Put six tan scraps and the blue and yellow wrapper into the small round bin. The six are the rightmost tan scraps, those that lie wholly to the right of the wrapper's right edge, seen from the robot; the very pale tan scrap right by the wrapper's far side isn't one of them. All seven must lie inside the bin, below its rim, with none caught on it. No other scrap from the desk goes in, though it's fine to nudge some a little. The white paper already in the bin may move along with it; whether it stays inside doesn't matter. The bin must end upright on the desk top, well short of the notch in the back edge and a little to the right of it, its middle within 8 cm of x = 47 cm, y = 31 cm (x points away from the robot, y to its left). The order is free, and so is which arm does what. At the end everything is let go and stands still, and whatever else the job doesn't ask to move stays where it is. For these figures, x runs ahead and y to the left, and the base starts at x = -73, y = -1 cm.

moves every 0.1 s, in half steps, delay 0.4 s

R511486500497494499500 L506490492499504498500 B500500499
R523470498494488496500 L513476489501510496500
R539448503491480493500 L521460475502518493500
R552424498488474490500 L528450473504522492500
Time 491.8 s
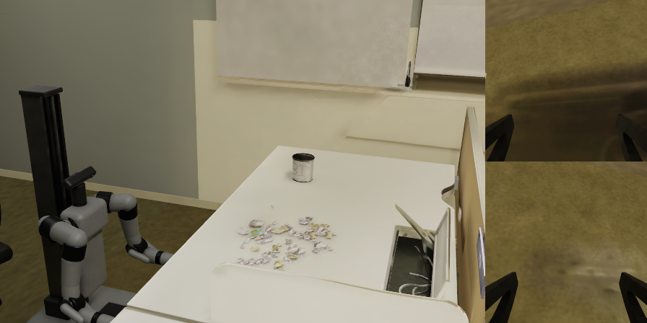C520 R441866643565567463469479407089e335811693 L492861775576563486465522409089e377811806

R563402503483464489500 L533432463505530490500
R562394507480460490500 L534420458506534487500
R556384514476452492500 L531412457508540487500
R550378520475448494500 L526410455510544488500
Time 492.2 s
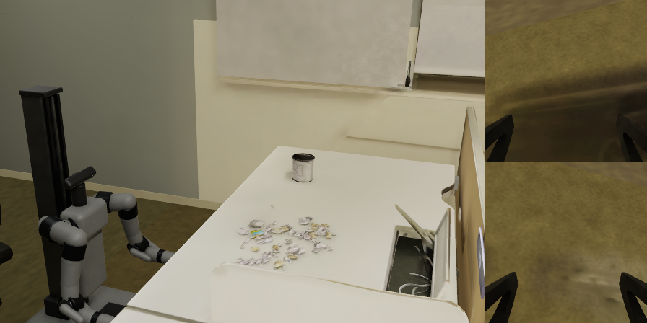C520 R446861645570564468477478405089e335810690 L494858771575563480458522412089e380809808

R533384520472446499500 L519410464514544491500
R520394520471448502500 L513414470516544490500
R499410515471450508500 L506422481519542493500
R488418513472452510500 L499432490521540494500
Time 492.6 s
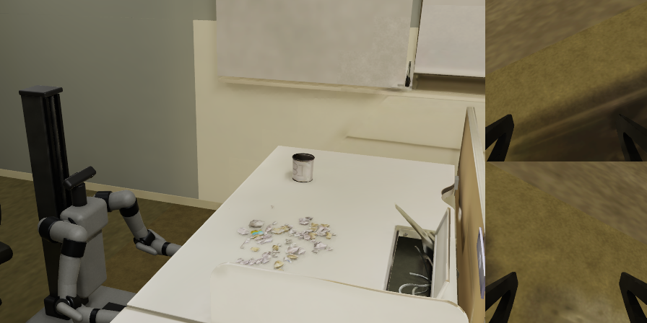C520 R458839649582556487509466407089e335801678 L499842760570559461436529429089e388801814

R473426503471456515500 L494434500522538496500
R463434498472458516500 L491438510525538498500
R447440489471460521500 L488442521525536499500
R438444480472464523500 L487444530528534501500
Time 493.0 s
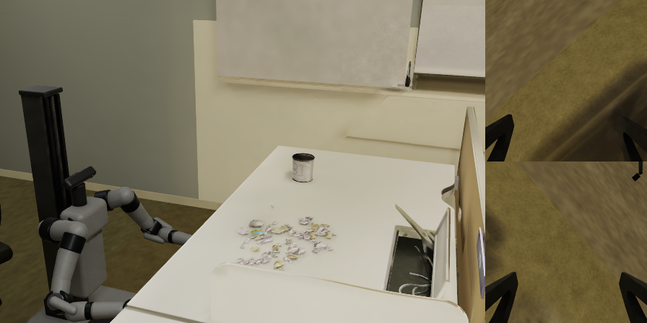C520 R459821654581559508543452423089e332788665 L500827754558563448419537455089e395790822

R427444467473468525500 L486448543529530503460
R419442459473472525500 L484448550529528503460
R407444453473476527500 L482450562531524504460
R400448451474478528500 L480450569532524506474
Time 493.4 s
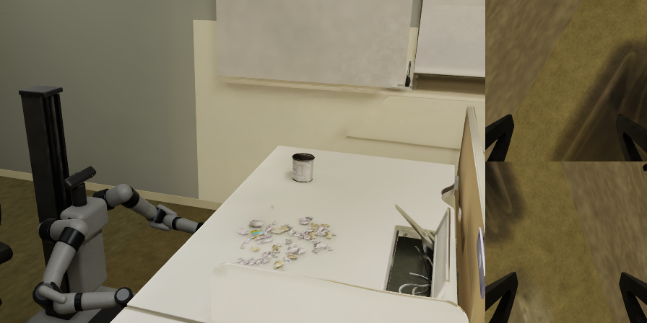C520 R449811654567572518569449449089e326772656 L497817757542573446410540483089e399777829

R387452445475482532500 L479448578532522507490
R378456444479484535500 L478446587532518507500
R370448440478488533500 L474446594531514510500
R366442440479490531500 L471444597531514510500
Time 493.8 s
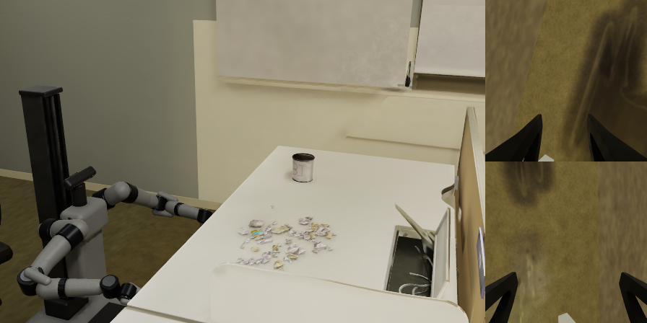C520 R434800647553583517583454469089e318754652 L493809766531583453407537505035e400765835

R361434437480494528500 L465442604529510511500
R363422445482496526500 L461438605530508513500
R357428458485498524500 L456436609528506513500
R353432463487500524500 L455430612527504511500
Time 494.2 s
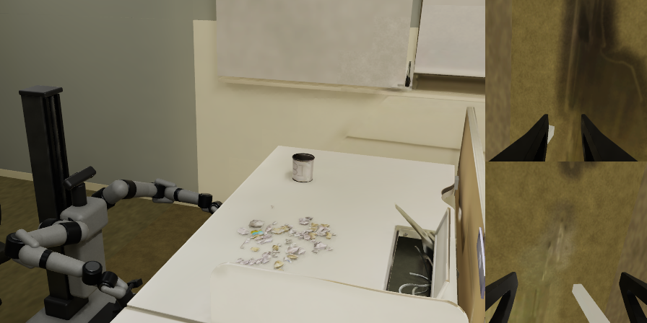C520 R409792639530595512595472486089e310722656 L488799783519593469407527523028e398752842

R369442473490500520500 L455438601523502511500
R391450480493500515500 L458446585519500510500
R422466490495500510500 L468462558513500508500
R444478492494500508500 L477474542510500505500
